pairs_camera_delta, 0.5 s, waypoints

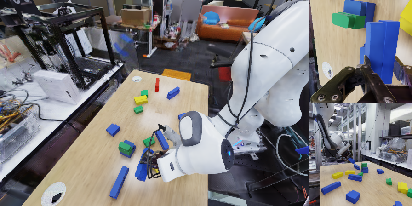R -34 260 532, -62 40 67, 73 61 31, 39. Camera 696, 4 -69 -72

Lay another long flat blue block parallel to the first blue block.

position x=-28 y=+64 z=-30 rotation rx=+2.5 ry=-5.4 rz=+8.2 grip=-38
